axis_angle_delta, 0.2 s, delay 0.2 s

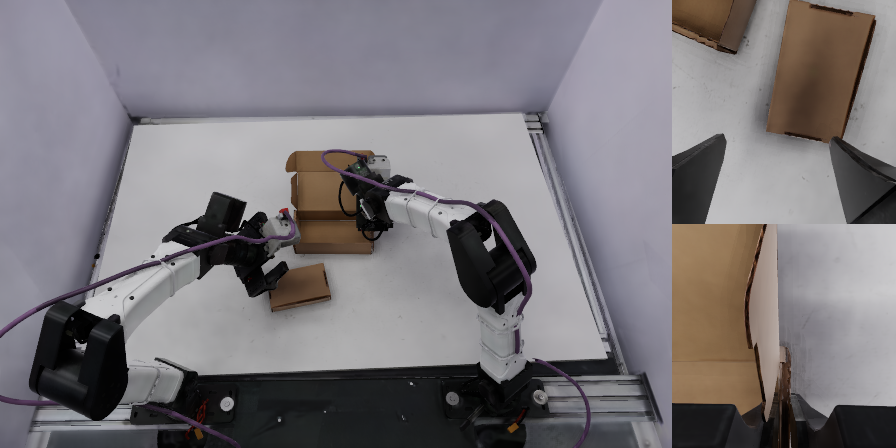R 387 -83 41, 50 -2 -86, -3 -100 1, 6. L 258 147 91, 27 -56 -78, -92 -39 -3, 83. Camera -176 -4 969, 52 0 -85, -2 -100 -1

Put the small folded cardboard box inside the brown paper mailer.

right position: -0.3 -0.1 -0.2; rotation: 0.35 0.87 -0.35 1.5; gripper: 0.0
left position: -2.7 -0.8 -0.8; rotation: 0.08 0.25 -0.97 9.7; gripper: 8.9
